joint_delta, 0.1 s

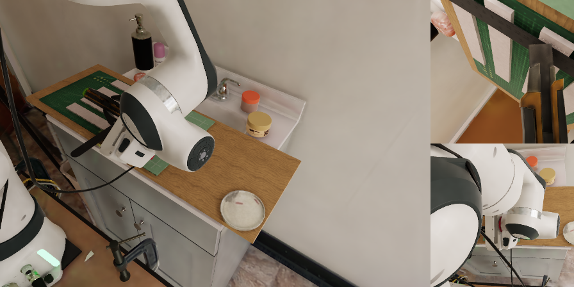R joints -9 2 -23 -161 68 98 25, 316 68 102, 25 93 -26, -81 5 -59, 31. Camera -36 -420 533, 63 34 -70, 53 -85 7

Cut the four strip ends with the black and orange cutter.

R487456486463455511513481
